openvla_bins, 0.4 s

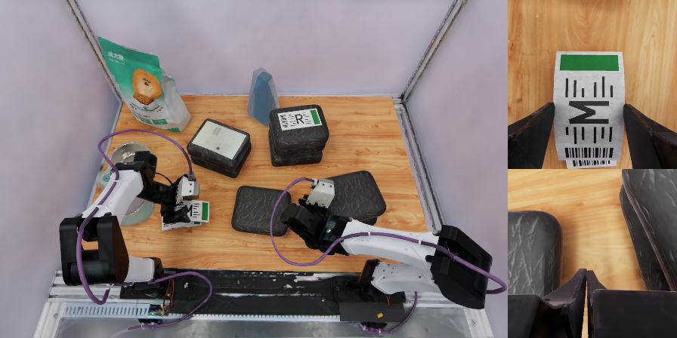R 152 128 940, 4 -40 92, 98 21 5, 0. L -199 121 940, 71 34 61, 4 85 -52, 68. Camera 947, -1 -51 -86

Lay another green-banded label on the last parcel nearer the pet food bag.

128 128 128 128 128 128 0 165 117 113 126 133 137 151
